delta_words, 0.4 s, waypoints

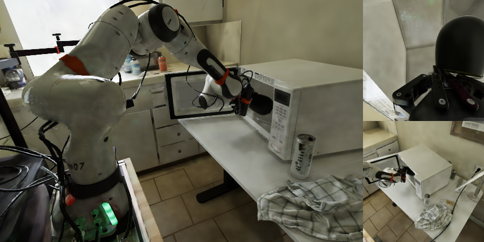R 366 339 1013, 87 10 49, -16 98 8, 8. Camera 516, -4 42 91, 100 9 0

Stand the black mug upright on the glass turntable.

R left 3 up 22 near 31 tipaway 17 cw 12 tipleft 9 close 7
